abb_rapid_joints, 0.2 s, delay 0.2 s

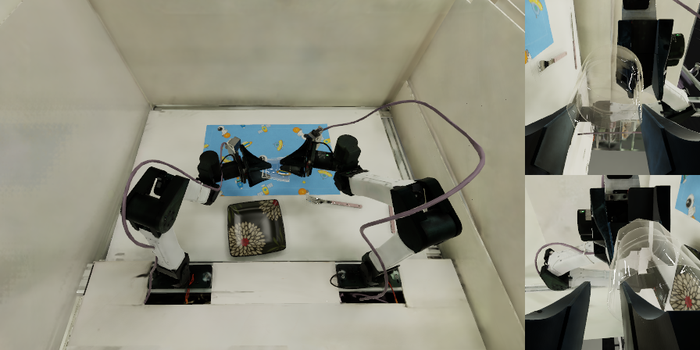R joints 19 94 43 44 -57 84, 305 -32 211, 25 97 -7, -1 -7 -100, 31. L joints -21 104 37 65 51 -89, 309 24 166, 31 -95 -2, 2 -1 100, 69. Camera -111 43 853, 50 -1 -86, -1 -100 0
T_ROB_R: MoveAbsJ [18.6,93.9,43.1,44.4,-57.0,84.1], vmax, fine, tool0;
T_ROB_R: g_MoveTo 31.1;
T_ROB_L: MoveAbsJ [-20.8,103.5,36.9,64.8,51.3,-88.9], vmax, fine, tool0;
T_ROB_L: g_MoveTo 68.9;

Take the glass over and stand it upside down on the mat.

T_ROB_R: MoveAbsJ [11.5,92.5,41.5,41.6,-63.4,82.1], vmax, fine, tool0;
T_ROB_R: g_MoveTo 31.8;
T_ROB_L: MoveAbsJ [-19.1,100.1,37.7,55.3,52.5,-83.6], vmax, fine, tool0;
T_ROB_L: g_MoveTo 27.6;
